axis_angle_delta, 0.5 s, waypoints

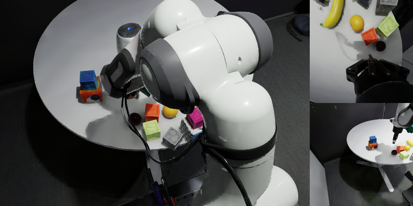R 539 58 92, 2 -2 -100, -61 80 -3, 0. Camera -75 213 1025, 50 -19 -84, -35 -94 0

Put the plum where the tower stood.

position: -4.9 2.1 0.5; rotation: 0.04 0.06 1.00 17.2; gripper: 6.1
